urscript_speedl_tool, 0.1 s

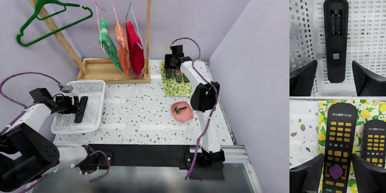R 197 628 613, -5 67 74, 100 3 4, 51. L -442 634 251, 0 84 54, 100 -1 1, 69. Camera 703, 0 88 47, 100 0 0

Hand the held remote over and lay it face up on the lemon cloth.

speedl(in_tool([0.004, 0.001, 0.000, -0.01, 0.02, 0.03]), a=5) # right
rq_move(223) # right
speedl(in_tool([-0.004, -0.004, -0.001, 0.00, 0.00, 0.00]), a=5) # left
rq_move(52) # left
